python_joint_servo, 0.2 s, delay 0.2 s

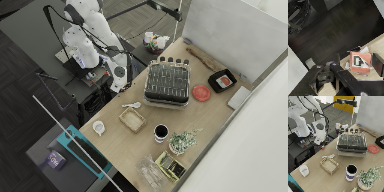R joints -2 12 -2 -153 14 155 17, 362 -18 231, -17 10 -98, 58 82 -1, 58. Camera 999 -508 1687, -29 34 -90, 76 65 1
arm.servo_j([-0.028, 0.217, -0.035, -2.672, 0.248, 2.709, 0.301])
arm.gripper.move(0.058)

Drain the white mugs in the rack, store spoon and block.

arm.servo_j([-0.031, 0.254, -0.029, -2.640, 0.286, 2.703, 0.260])
arm.gripper.move(0.000)
